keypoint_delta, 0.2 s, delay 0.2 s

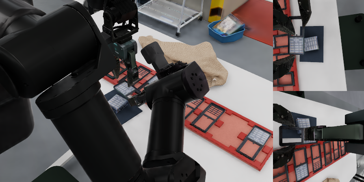R 3 701 752, -47 71 52, 74 0 67, 54. L -42 675 796, 1 100 -1, -67 1 74, 59. Camera 763, 0 67 74, 100 0 0

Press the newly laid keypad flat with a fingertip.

R500500500510500509489500491 L502498501498499505504499499
